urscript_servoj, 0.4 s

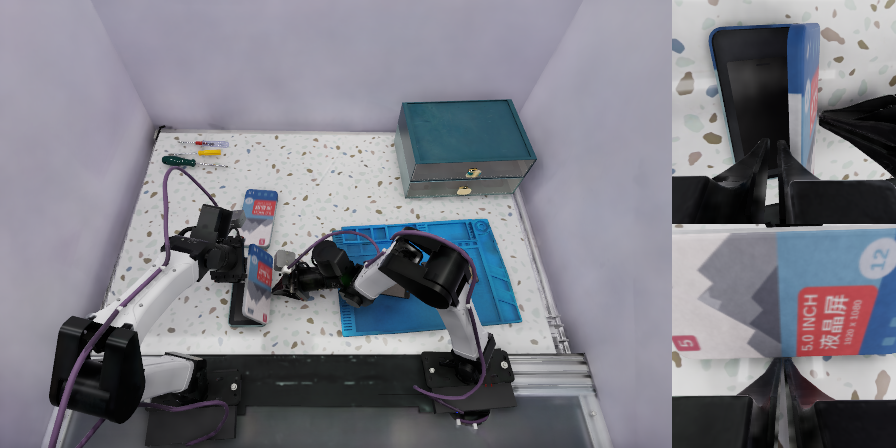R joints 54 121 48 53 -31 -11, 218 130 30, 7 95 -31, 100 -7 0, 4. L joints -18 74 44 -36 6 -15, 237 201 83, 36 -23 -91, -10 -97 20, 5. Camera -158 30 957, 51 -6 -86, -8 -100 2
servoj([0.9374, 2.1083, 0.8309, 0.9184, -0.5365, -0.1902]) # right
rq_move(244) # right
servoj([-0.3088, 1.2900, 0.7717, -0.6295, 0.1036, -0.2649]) # left
rq_move(241) # left

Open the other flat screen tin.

servoj([0.9056, 2.0369, 0.7665, 0.8696, -0.5552, -0.2102]) # right
rq_move(242) # right
servoj([-0.3342, 1.2820, 0.7941, -0.6374, 0.1673, -0.3607]) # left
rq_move(240) # left
